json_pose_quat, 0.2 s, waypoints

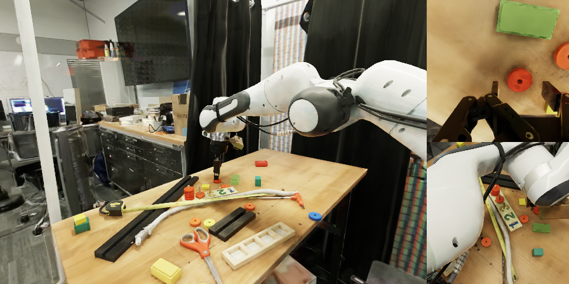R 784 -139 30, 7 7 -100, -67 74 0, 57. Camera 130 478 406, 71 -66 -24, -69 -73 -4
{"arm": {"position": [0.784, -0.139, 0.030], "rotation": [0.043, -0.357, 0.933, 0.019], "gripper": 0.057}}

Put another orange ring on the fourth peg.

{"arm": {"position": [0.783, -0.137, 0.030], "rotation": [0.041, -0.357, 0.933, 0.018], "gripper": 0.056}}
